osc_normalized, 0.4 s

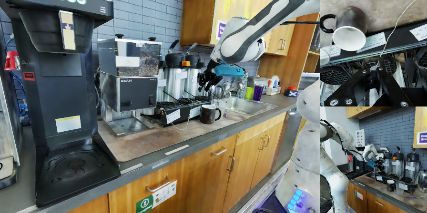R 474 -77 216, 48 -12 -87, 31 95 4, 37. Camera -27 610 350, 75 -60 -28, -62 -78 4

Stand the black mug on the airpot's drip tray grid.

[-0.013, -0.161, -0.237, 0.014, 0.074, -0.045, 0.15]
